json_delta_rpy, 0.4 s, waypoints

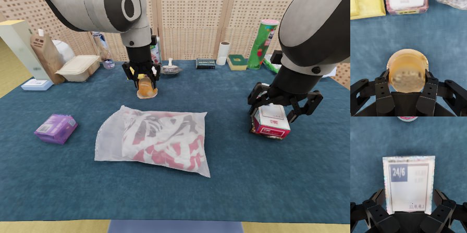R 390 -284 42, 0 0 -100, -33 -94 0, 85. L 583 102 35, 0 0 -100, -11 -99 0, 51. Camera 113 -12 337, 70 0 -71, -1 -100 -2

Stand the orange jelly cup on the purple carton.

{"right": {"position": {"x": -1.4, "y": 1.1, "z": 3.5}, "rotation": {"roll": -0.1, "pitch": -0.1, "yaw": 0.1}}, "left": {"position": {"x": 0.1, "y": -0.1, "z": -0.1}, "grip": 0.13}}
